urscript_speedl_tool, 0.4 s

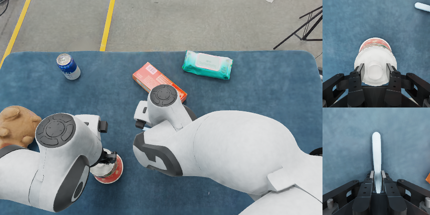R 11 839 249, 0 100 0, 29 0 96, 11. L -187 722 124, -1 100 1, 100 1 -2, 41. Camera 859, 1 92 39, 100 -1 0

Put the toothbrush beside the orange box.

speedl(in_tool([-0.004, -0.007, -0.057, 0.00, 0.00, -0.01]), a=5) # right
rq_move(254) # right
speedl(in_tool([0.022, 0.006, -0.111, -0.01, 0.04, 0.08]), a=5) # left
rq_move(132) # left
